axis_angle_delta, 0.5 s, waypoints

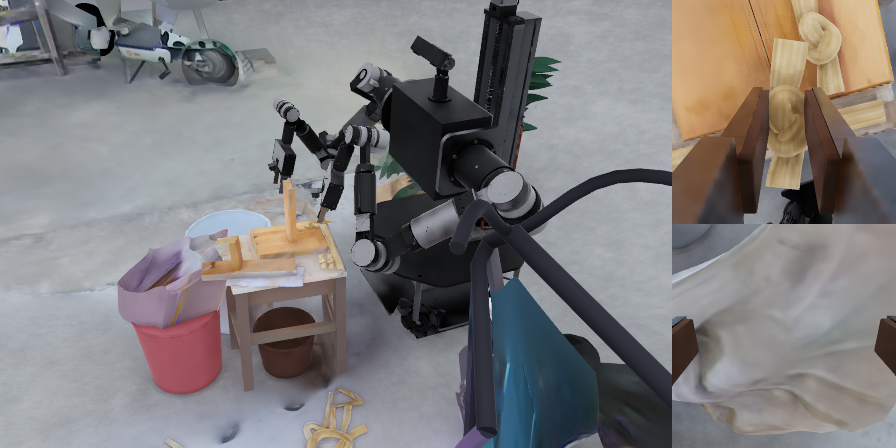R 403 -464 355, 23 2 -97, 0 -100 -3, 74. L 401 47 526, 29 -11 -95, -35 -94 0, 14. Camera 868 1477 1529, -28 -78 -56, -94 34 0

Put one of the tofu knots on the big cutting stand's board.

left position: 1.2 -4.0 -0.1; rotation: 0.00 0.02 1.00 15.9
